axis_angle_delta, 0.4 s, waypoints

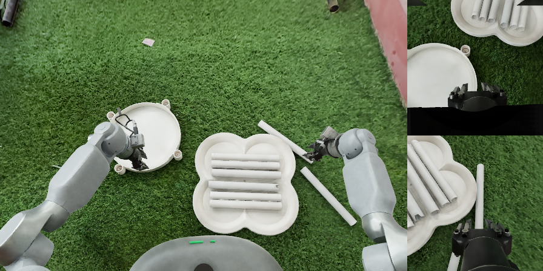R 541 -412 80, 26 19 -95, 79 -61 9, 40. L 491 230 91, 4 -19 -98, -98 -22 0, 40. Camera 147 -1 1211, 38 0 -92, 0 -100 -1

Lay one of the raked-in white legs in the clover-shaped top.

right position: 0.7 -0.9 0.0; rotation: -0.32 0.00 -0.95 3.1; gripper: 4.1
left rotation: -1.00 -0.03 0.01 0.1; gripper: 4.1
